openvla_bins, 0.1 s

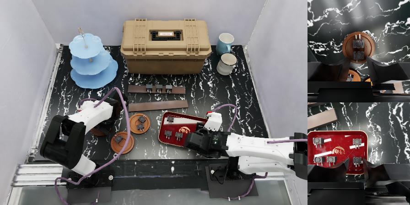R 223 152 940, 13 -30 94, 98 19 -8, 47. L -233 107 988, -54 24 80, 32 -83 46, 54. Camera 946, 0 -49 -87

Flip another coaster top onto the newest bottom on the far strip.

129 128 128 128 128 129 133 128 128 128 128 128 128 145
